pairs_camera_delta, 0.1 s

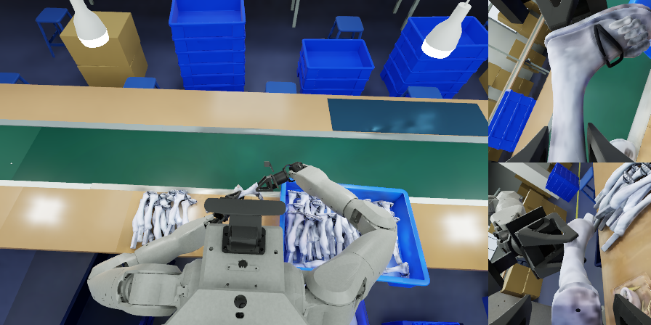R 64 124 1306, -91 41 -2, -4 -3 100, 61. L -16 154 1304, 56 -55 62, 36 84 41, 30. Camera 1460, 0 -54 -84

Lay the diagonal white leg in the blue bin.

R: position x=+29 y=-13 z=+1 rotation rx=+0.3 ry=+0.3 rz=+0.3 grip=+1 | L: position x=+0 y=+0 z=+0 rotation rx=+0.0 ry=-0.1 rz=+0.0 grip=-30
